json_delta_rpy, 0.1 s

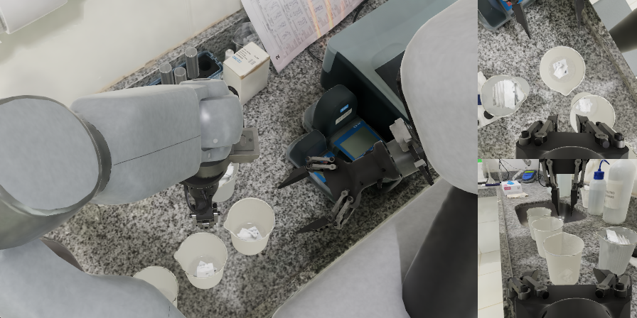R 269 -89 85, 31 84 -44, 94 -35 -1, 89. L 326 45 130, 0 1 -100, -85 53 1, 29. Camera -8 238 1016, 38 -30 -87, -62 -79 0

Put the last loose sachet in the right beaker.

{"right": {"grip": 1.00}, "left": {"position": {"x": 6.9, "y": -7.5, "z": -1.0}, "rotation": {"roll": 0.1, "pitch": 0.3, "yaw": -0.6}, "grip": 0.32}}
